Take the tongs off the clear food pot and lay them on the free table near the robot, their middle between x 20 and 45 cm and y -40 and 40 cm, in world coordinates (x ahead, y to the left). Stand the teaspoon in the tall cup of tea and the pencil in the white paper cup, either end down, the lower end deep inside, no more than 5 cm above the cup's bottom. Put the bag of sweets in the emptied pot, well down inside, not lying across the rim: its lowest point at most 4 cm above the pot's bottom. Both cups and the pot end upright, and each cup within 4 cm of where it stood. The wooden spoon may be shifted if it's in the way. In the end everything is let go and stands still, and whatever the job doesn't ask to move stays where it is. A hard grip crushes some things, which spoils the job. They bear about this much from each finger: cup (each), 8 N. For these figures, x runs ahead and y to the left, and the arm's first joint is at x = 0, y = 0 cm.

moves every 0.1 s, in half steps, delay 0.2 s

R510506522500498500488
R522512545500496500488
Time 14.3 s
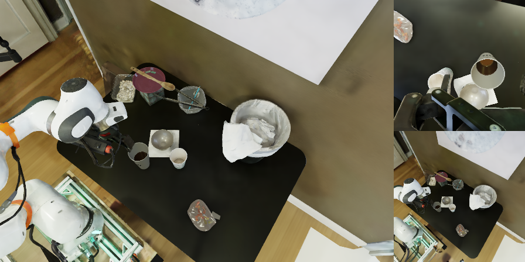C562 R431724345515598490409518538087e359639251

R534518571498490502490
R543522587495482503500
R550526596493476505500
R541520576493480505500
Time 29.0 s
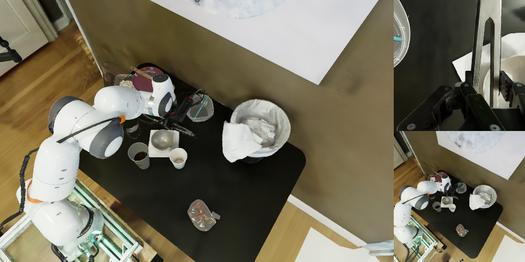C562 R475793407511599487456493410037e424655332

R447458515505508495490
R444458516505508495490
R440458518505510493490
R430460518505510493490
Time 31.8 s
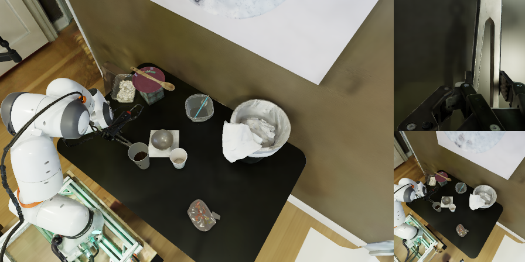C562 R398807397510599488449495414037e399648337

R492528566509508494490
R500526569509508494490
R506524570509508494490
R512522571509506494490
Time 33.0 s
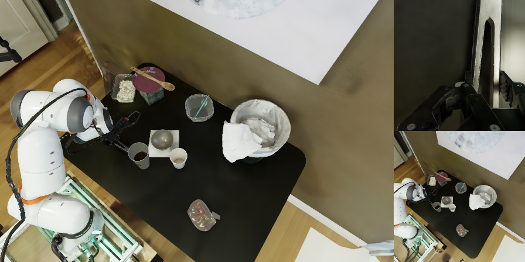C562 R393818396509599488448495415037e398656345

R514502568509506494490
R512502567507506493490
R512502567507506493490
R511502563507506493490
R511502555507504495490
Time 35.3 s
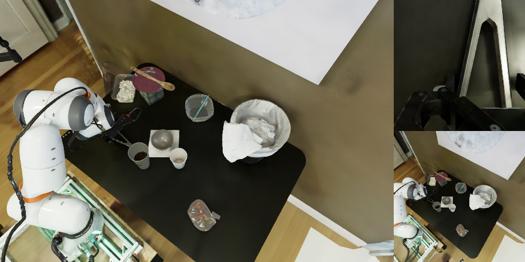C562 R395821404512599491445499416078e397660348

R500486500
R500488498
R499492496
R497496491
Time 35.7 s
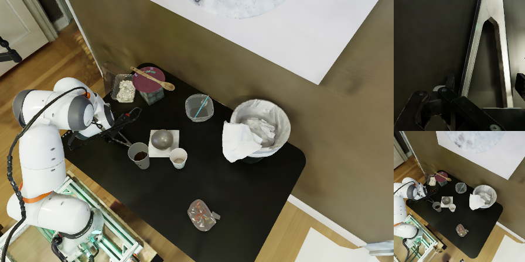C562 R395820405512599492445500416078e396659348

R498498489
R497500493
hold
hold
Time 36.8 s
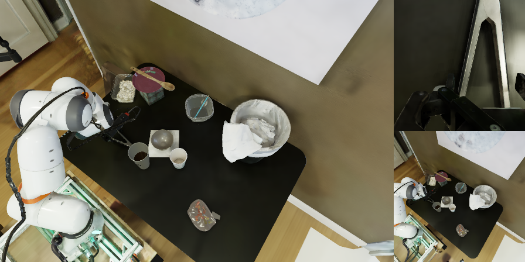C562 R394816405512599493445501416077e396656346

R568414508498510502461
R587428512502516502471
R595442515502520502481
R591452516504522503490
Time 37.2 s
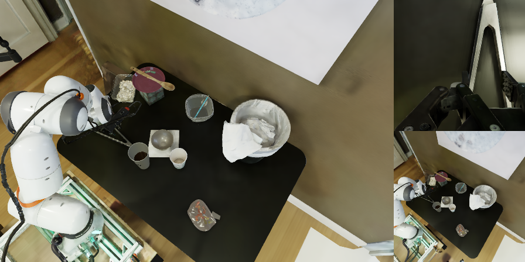C562 R397805407512599494442503419045e397650339

R559470511502516502500
R558472517501516504500
R561470521501520504500
R576466530503524505500
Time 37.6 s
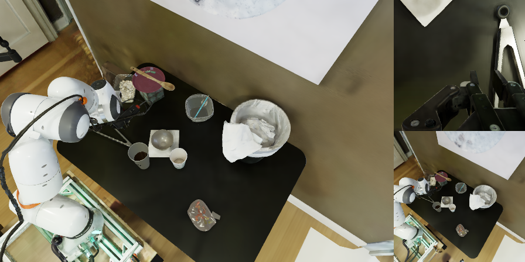C562 R412797409511599497431506428026e401646334

R564472526502518502500
R568472526502518502500
R572472527501522504500
R581470533503526505500
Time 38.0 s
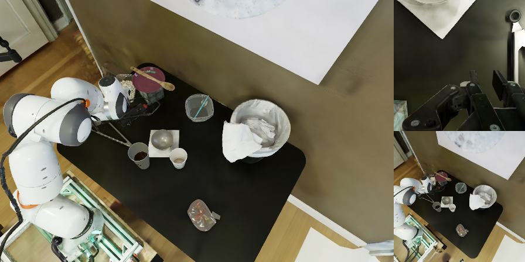C562 R421792413510600500422507438025e404645332

R566476526501520504500
R570476529503520505500
R572478529503522505500
R581476535503526505500
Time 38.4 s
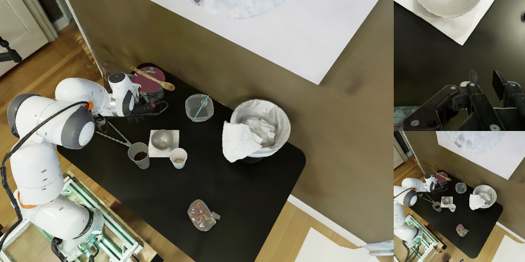C562 R431788416508600502415508449025e406645330

R566484528501520504500
R570486531501522504500
R571490535503526507500
R582492541503530507500
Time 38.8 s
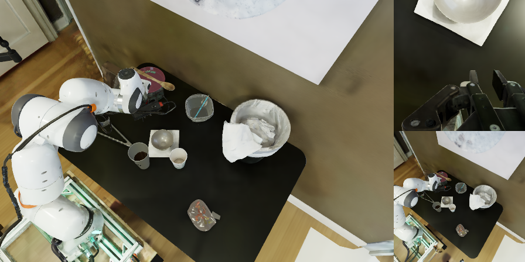C562 R442783420508600505409509459025e409645329

R592496545505534507500
R597500546505536507500
R593504547505536507500
R593508547505536507500
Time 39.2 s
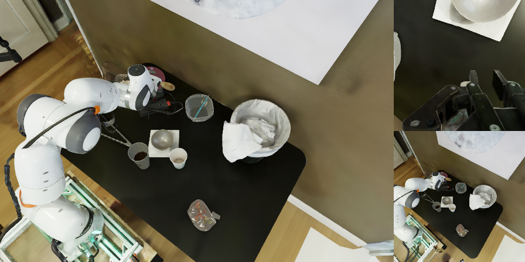C562 R453779423508599508404509474025e412646329

R595510550505536507500
R591514549503534507500
R593518549505534505500
R595522550505536505500
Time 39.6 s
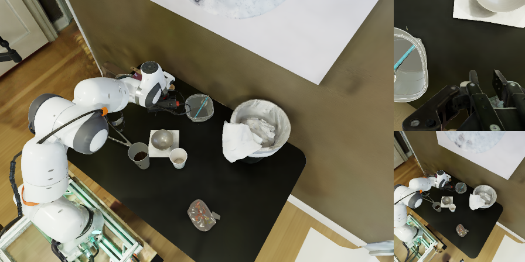C562 R466777428508599512401509492025e416650332

R589526546505534505500
R592532545505536505500
R593534545507536505500
R588536542505534505500
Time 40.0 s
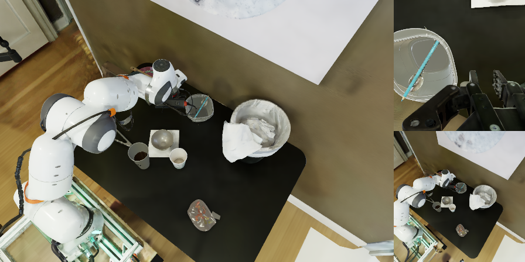C562 R479776433510598515401508510025e420655335

R590540543507534507500
R594544543507536507500
R586546540507534507500
R586550540505530507500
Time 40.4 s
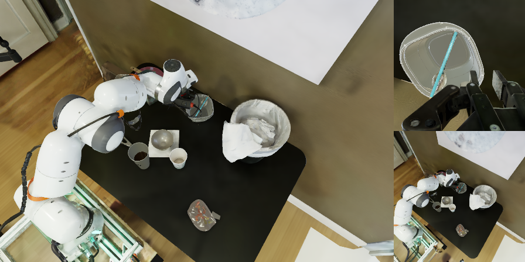C562 R491778438512598518404506528025e424662339

R579552536505526507500
R571550535505522505500
R561548531503520505500
R546544525501516504500
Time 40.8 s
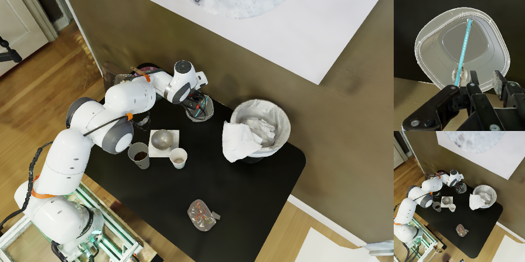C562 R503781442513597520410503543025e429671342

R537542521501510504500
R529540517499506504500
R524540514499504506500
R523540510497504506500
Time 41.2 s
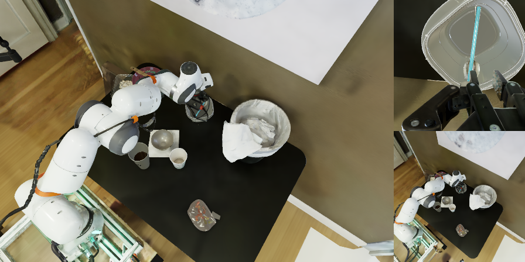C562 R509784445514596522413502549025e431678344

R521540510497504506500
R521540510
R519538509
R515534507
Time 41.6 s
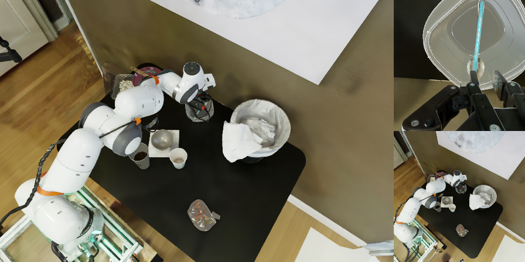C562 R512786446514597522414501551025e433682345

R509532504
R506528501
R504526499
R502526498
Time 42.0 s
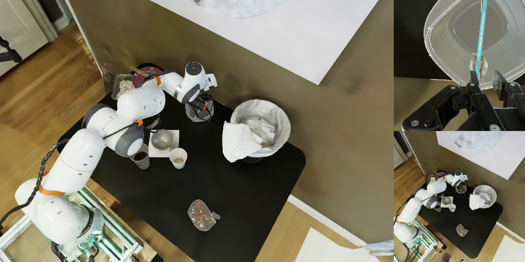C562 R514787447514596522414501552025e434685346

R502526498
R502522498
R504516501
R502508500
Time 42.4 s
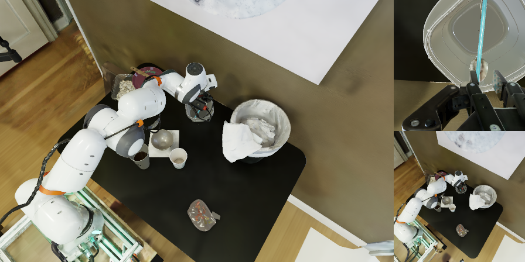C562 R514789447513597521415500552025e434687346

hold
R500496502
R498494500
R498496500
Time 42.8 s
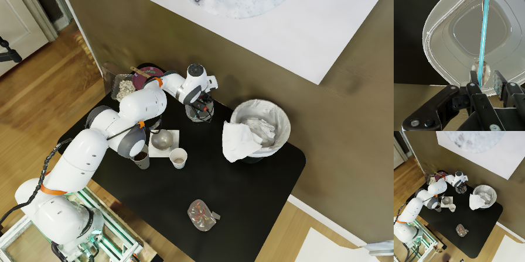C562 R514791447513597521415500553025e435690346

R496498497
R496500497
R496500497
R496500497
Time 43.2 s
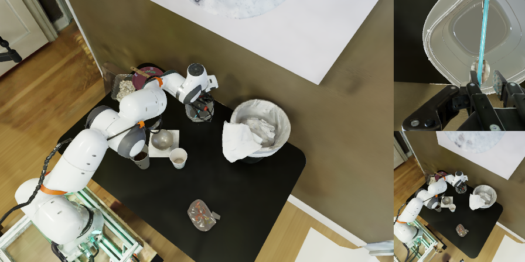C562 R514790447513597521415500552025e435690346

R496500497
R497500495
R499500496
R499500496
R496520499500506500500
R493538505502512500500
R496554509502514500500
R501560516502514498500
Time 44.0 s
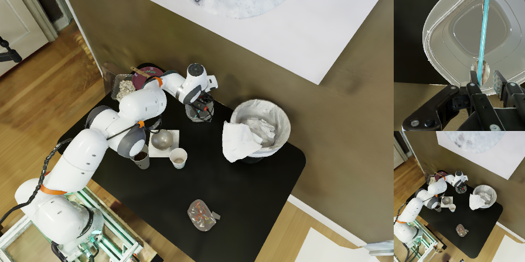C562 R514791447512597520415500552025e434690347

R509558520503512496500
R514544523505510495500
R520534526505508495500
R520526526507508495500
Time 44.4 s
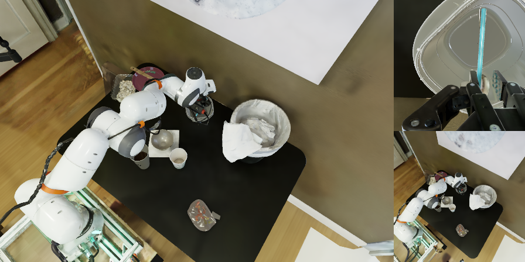C562 R512799446511598518416500554025e434693348

R520522526507508495500
R518522524505508497500
R518522524505508497500
R518524524505508497500
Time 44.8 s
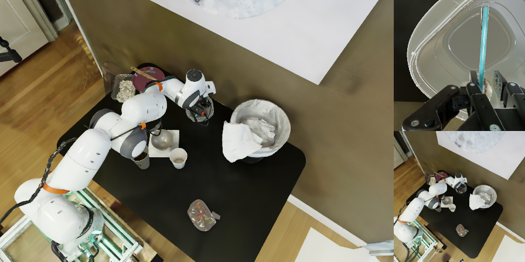C562 R512803447512598519416500555025e434698349

R517522519505508497500
R513518517505508497500
R512512514502508498500
R512506514504506499500
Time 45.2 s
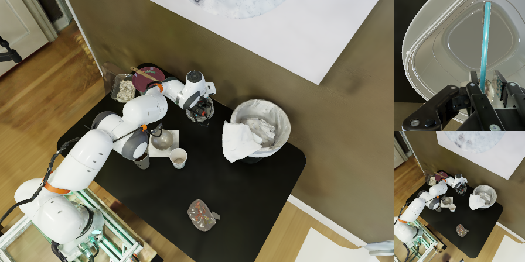C562 R513805449513597519416500555025e435702349

R512502512502506498500
R510502510502506498500
R508504510502506498500
R509504508502506498500
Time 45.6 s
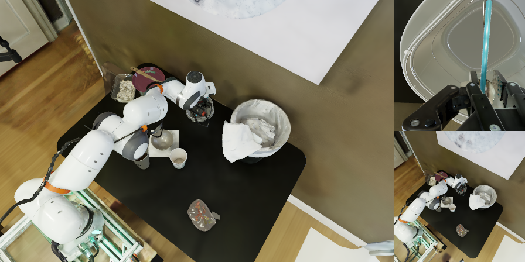C562 R514806449513597520416500555025e435703349

R507504505
R506502501
R504500499
hold
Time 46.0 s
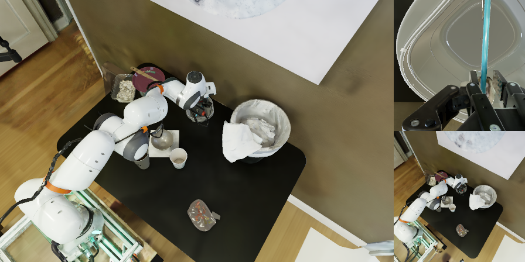C562 R514806450514597521418500557025e435705349

hold
hold
hold
hold
hold
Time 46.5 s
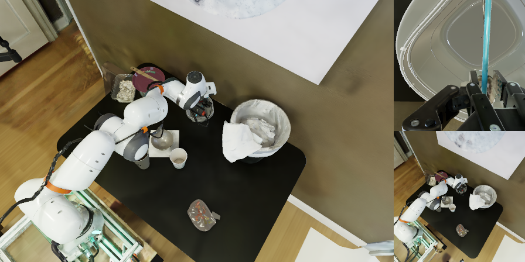C562 R515807451514597521418500557025e435706349

hold
R498500498500500502474
R498500498500500502474
R496500499500500502477
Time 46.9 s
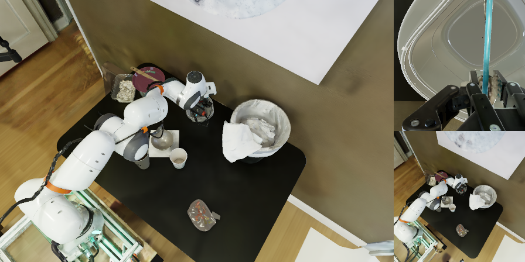C562 R515807451515597521418500557024e435706349

R496498499500500500487
R496498501500500500493
R496498501500500500493
R496498501500500500493
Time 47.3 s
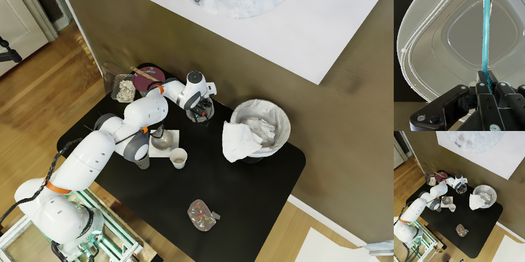C562 R515807450514597520418500557007e435706349

hold
hold
hold
hold
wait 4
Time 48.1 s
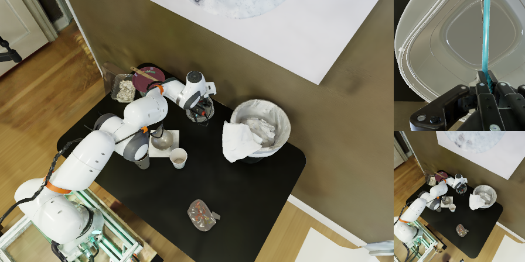C562 R515806451514597520418500557007e435706349

hold
hold
hold
hold
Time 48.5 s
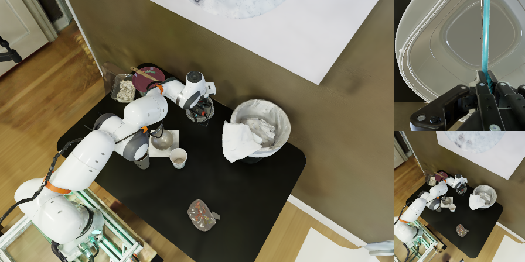C562 R514806450514597520418500557007e435705349

hold
R502476500
R500450498
R498418498
R497396495
R494386491
